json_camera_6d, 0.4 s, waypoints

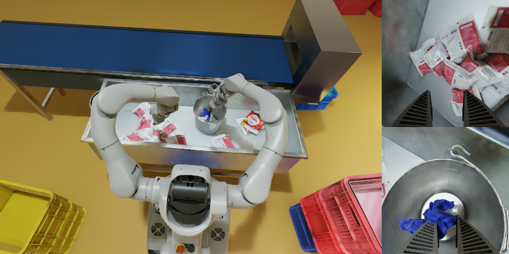R 138 -118 1354, -15 24 96, 88 -41 24, 32. L -230 -52 1241, -38 14 92, 33 95 -1, 56. Camera 1285, 1 -53 -85
{"right": {"position": [0.138, -0.118, 1.354], "rotation": [-0.449, -0.882, 0.145, 0.880, -0.408, 0.242], "gripper": 0.032}, "left": {"position": [-0.230, -0.052, 1.241], "rotation": [0.866, -0.296, 0.403, 0.327, 0.945, -0.008], "gripper": 0.056}}

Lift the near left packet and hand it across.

{"right": {"position": [0.135, -0.090, 1.424], "rotation": [-0.458, -0.869, 0.186, 0.878, -0.411, 0.245], "gripper": 0.000}, "left": {"position": [-0.307, 0.001, 1.258], "rotation": [0.628, -0.489, 0.605, 0.570, 0.819, 0.071], "gripper": 0.058}}
